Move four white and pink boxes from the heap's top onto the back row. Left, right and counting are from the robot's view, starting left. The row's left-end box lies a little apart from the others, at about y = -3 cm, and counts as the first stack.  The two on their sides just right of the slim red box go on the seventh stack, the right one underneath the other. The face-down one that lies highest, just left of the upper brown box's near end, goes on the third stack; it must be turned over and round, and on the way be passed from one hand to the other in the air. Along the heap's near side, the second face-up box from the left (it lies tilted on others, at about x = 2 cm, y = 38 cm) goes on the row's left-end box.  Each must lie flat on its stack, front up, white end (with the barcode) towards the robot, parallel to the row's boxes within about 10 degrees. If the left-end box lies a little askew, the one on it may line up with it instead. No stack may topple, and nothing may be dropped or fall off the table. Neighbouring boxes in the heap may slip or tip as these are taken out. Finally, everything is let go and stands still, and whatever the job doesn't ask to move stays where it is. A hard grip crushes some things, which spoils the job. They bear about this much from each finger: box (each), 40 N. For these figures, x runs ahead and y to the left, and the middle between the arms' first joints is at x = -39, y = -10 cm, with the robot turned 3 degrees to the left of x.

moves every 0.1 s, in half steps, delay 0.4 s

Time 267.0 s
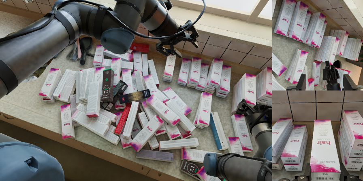C560 R626671336527547584595500470045 L550619360571570499570429507063

R482462451501500502500
R472448438500498506500
R441434450502490516512
R418432475503484526512
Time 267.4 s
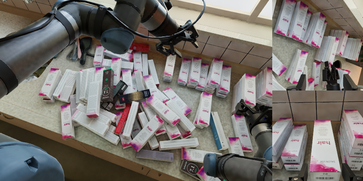C560 R626671335526547584595500470058 L550619360571570499570429507063

R397432500506480532511
R396434507506480532500
R392436513505480530500
R392434513505480530500
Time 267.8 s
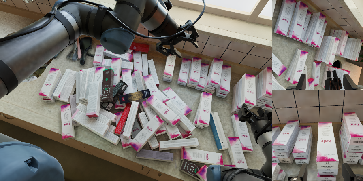C560 R619662326521548585596506473065 L550619360571570499570429507063

R392434513506482532500
R393434512506482532500
R393434512504480533500
R392432515506480532500
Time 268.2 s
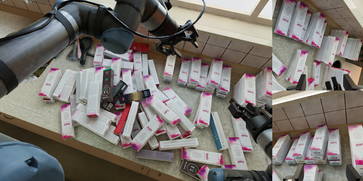C560 R600650327500547588595526486070 L550619360571570499570429507063

R392432515506480532500
R392434513506482532500
R393432512506480532500
R393432512504480533500
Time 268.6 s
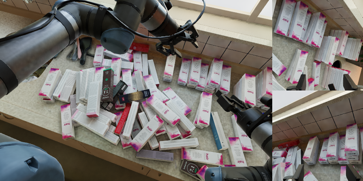C560 R581638329481542588589545498070 L550619360571570499570429507063

R433454508503486520500
R470482505501494508500
hold
hold
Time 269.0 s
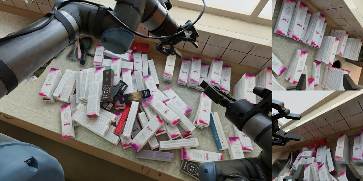C560 R561626332462534586578562510070 L550619360571570499570429507063

hold
hold
L494512496501500504500
L478542482503502514500
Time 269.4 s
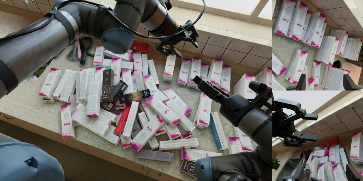C560 R555622332456530585573567514070 L550619360571570499570429507063

L454586464506504528500
L429622441509508541500
L403646423511514552500
L381654410511518558500
L366650403509522563500
L357636402509524563500
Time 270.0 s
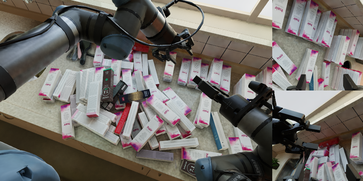C560 R555622332456530585573567514070 L544629356563578500577437504063

L358614406507526559500
L369590417506524549500
L397562436504520539500
L434536461501514525500
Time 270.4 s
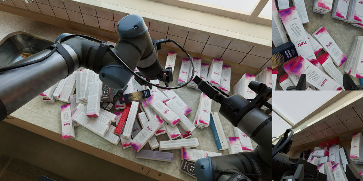C560 R555622332456530585573567514070 L523656341531595500595469491063

L472516483500506513500
L493504494
hold
hold
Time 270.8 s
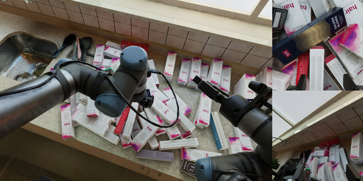C560 R555622332456530585573567514070 L502670328504600501598497478063

hold
hold
L499514498498500501482
L498526501498500501482
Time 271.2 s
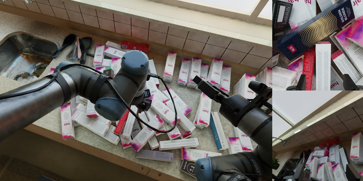C560 R555622332456530585573567514070 L498672326498600501597502476063

L499534503497500499483
L499534503
L500534500
L499536498
L500526500
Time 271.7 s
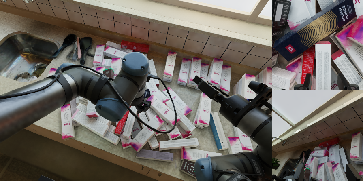C560 R555622332456530585573567514070 L498674326498600500597502476046

L498520501
L498514501
L498514501
L500510500
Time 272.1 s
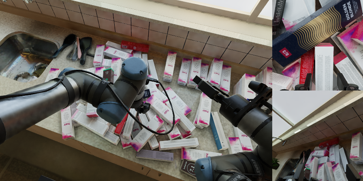C560 R555622332456530585573567514070 L498680326499600500597501476045

L500506500500500500460
L500504500500500500460
L500504500500500500460
L500502500500500500472
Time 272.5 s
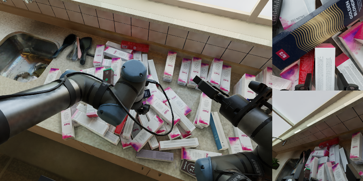C560 R555622332456530585573567514070 L498682326499600500597501476045

L500488500500500500473
L500474500498500501474
L503442501499500498474
L503420503
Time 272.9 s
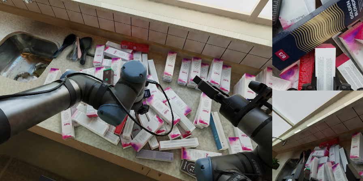C560 R555622332456530585573567514070 L498683326499600500597501476027

L525406514502494482490
L544408526500488470490
L568418539501484461490
L574424545501484461490
